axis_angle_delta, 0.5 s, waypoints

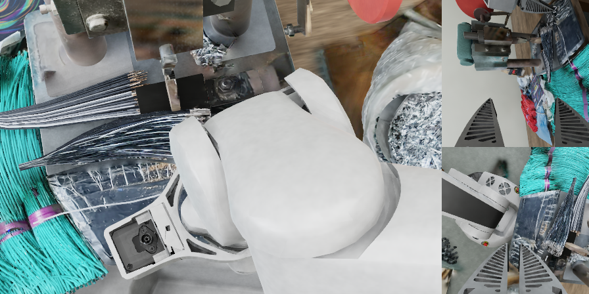R 451 2 85, 10 5 -99, 85 51 11, 21. L 368 265 226, 94 0 -35, -35 1 -94, 119. Camera 301 -3 803, 30 2 -95, 10 -99 1

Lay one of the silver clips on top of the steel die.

right position: 1.4 1.4 -6.2; rotation: -0.19 0.41 0.89 13.8; gripper: 2.1
